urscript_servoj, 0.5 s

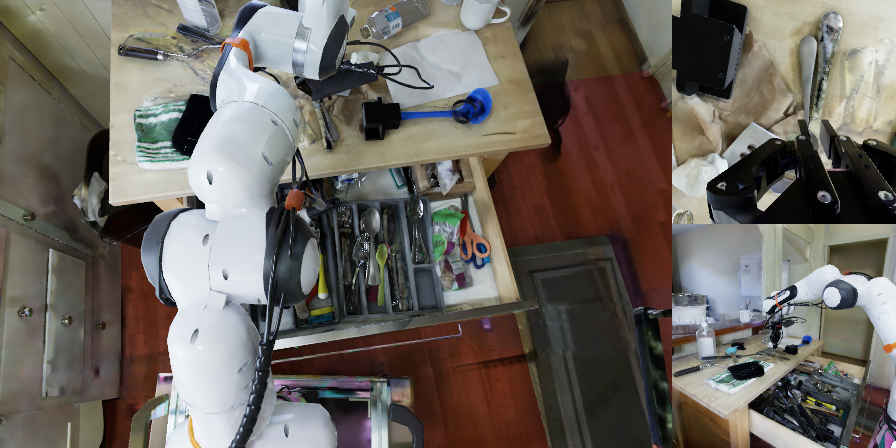R joints 8 34 -20 -81 14 115 -36, 714 -88 70, 3 2 -100, -36 93 1, 18. Camera 123 -124 933, 31 0 -95, 2 -100 0
servoj([0.1338, 0.6017, -0.3494, -1.4161, 0.2398, 2.0077, -0.6322])
rq_move(202)

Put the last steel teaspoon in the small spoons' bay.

servoj([0.1429, 0.6354, -0.3580, -1.3698, 0.2268, 1.9719, -0.5854])
